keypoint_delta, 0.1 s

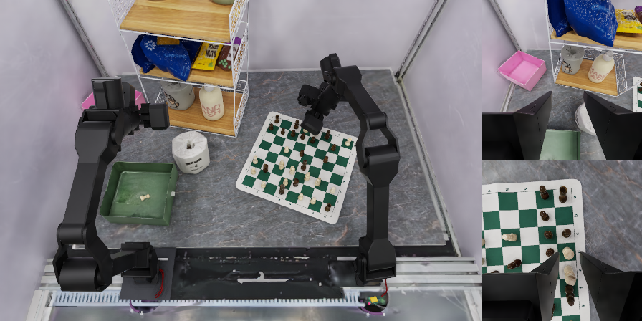R 203 869 654, -30 94 15, 44 -1 90, 26. L -288 660 529, -1 65 76, 100 0 1, 39. Camera 946, -3 87 50, 100 3 0

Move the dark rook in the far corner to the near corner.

R500494500 L500500500504500500495500500
